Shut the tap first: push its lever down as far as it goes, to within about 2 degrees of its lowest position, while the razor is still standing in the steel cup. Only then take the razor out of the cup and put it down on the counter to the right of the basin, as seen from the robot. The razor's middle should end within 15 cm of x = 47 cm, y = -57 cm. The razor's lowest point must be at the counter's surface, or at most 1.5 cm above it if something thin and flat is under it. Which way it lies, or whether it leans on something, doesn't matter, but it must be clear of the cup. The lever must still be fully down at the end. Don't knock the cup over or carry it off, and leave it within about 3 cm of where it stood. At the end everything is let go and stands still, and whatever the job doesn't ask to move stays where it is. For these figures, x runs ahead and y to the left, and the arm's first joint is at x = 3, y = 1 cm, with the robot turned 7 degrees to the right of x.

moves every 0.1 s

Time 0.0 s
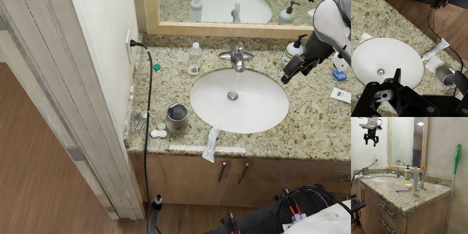C558 R586681396475597496418477447084e609621279

R498504510501502499495
R496508519502505499495
R491516538504510498486
R487522552506513497490
R483527563507516496480
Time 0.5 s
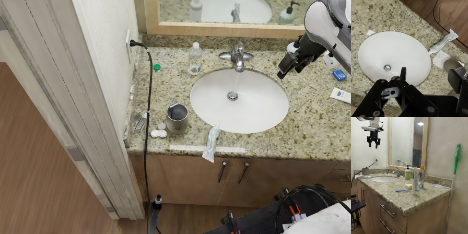C558 R585685405477597503414481453068e607620284

R481530568507518496489
R480530571507519496479
R481528573507519496488
R481527574507519496478
R482527575508519496487
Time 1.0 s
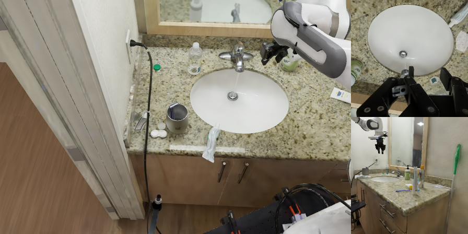C558 R579697430485597516405490472042e599620300

R483527576508519496478
R484528576508520496484
R486528576508520495479
R487529576509521494487
R489531576509520494478
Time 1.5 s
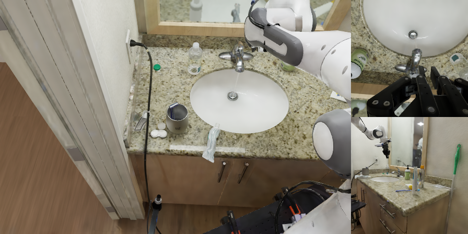C558 R573708455494596529400496495012e591625319

R489532576508519494487
R492532572506513495490
R495532570504508497500
R499528562503504498500
R502525555502503499500
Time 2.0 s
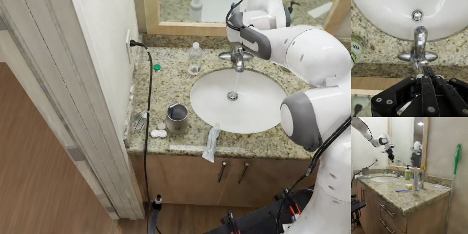C558 R570720476503594534400500507000e582635338

R502519544
R501515536
R499508524
R498503514
R497500507
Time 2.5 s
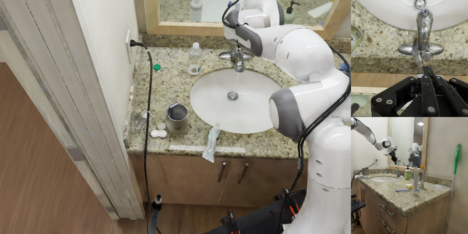C558 R571725486504593535400501508000e580643347

R497498503
R498498502
R498499501
hold
hold
